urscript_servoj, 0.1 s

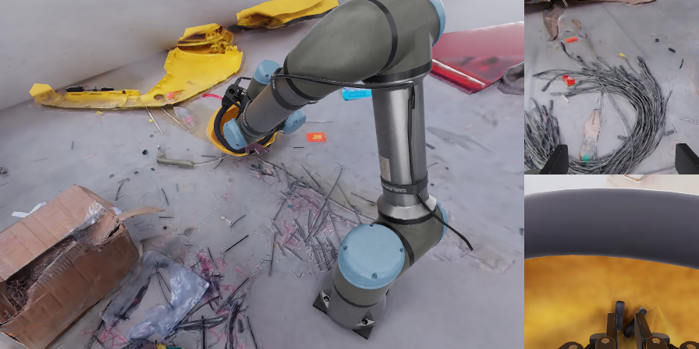R joints -109 -114 -117 -14 96 -32, 554 -677 48, 45 -3 -89, 22 -96 15, 18. L joints -46 -53 -109 -85 71 41, 378 433 435, 52 0 -86, -2 -100 -2, 87. Camera -16 7 795, 39 -56 -73, -83 -56 -1
servoj([-1.9009, -1.9881, -2.0496, -0.2518, 1.6827, -0.5656]) # right
rq_move(202) # right
servoj([-0.8108, -0.9250, -1.9012, -1.4789, 1.2395, 0.7069]) # left
rq_move(1) # left

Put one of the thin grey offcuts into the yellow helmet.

servoj([-1.9025, -1.9791, -2.0515, -0.2594, 1.6834, -0.5669]) # right
